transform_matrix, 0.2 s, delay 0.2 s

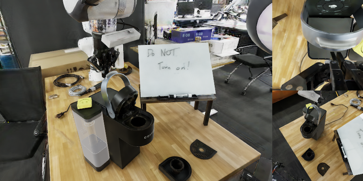R 720 54 413, 13 0 -99, -3 100 -1, 7. Camera 217 403 669, 61 -63 -48, -73 -68 -4
matrix: -0.990 -0.030 0.135 0.720 -0.031 1.000 -0.004 0.054 -0.135 -0.009 -0.991 0.413; gripper: 0.007

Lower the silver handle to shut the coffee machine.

matrix: -0.990 -0.028 0.136 0.674 -0.029 1.000 -0.005 0.052 -0.136 -0.009 -0.991 0.429
